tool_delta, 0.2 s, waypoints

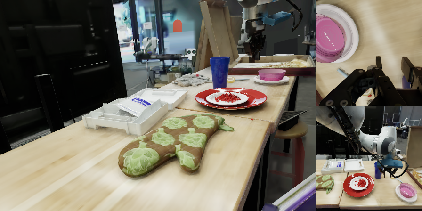R 408 134 898, 9 99 10, -78 13 -61, 36. Camera 270, -3 32 95, 100 9 0

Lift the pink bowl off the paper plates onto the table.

R503458516506501498501
